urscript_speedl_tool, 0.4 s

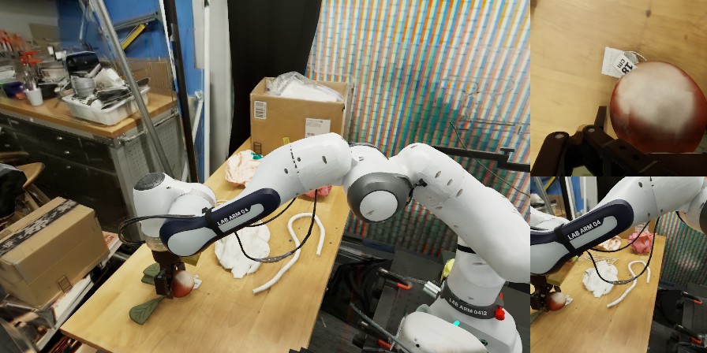R -245 751 633, 0 100 0, -15 0 -99, 83. Camera 784, 0 54 84, 100 0 0

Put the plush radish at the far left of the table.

speedl(in_tool([0.028, -0.030, -0.145, 0.00, -0.01, 0.09]), a=5)
rq_move(0)
